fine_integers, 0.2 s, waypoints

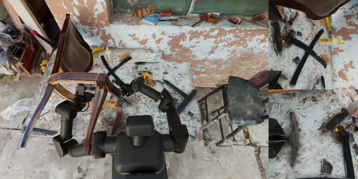R 511 162 23, 22 46 -86, 76 -64 -15, 14. L 487 348 204, 79 -19 -58, -25 -97 -2, 108. Camera -137 16 1294, 48 -1 -88, -4 -100 -2
51060,16220,2325,-24997,-11025,-5769,1437,48733,34836,20353,26822,-3588,13971,10780

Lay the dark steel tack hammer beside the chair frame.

51172,16162,2528,-24987,-11054,-5899,3578,48733,34836,20353,26822,-3588,13971,10780
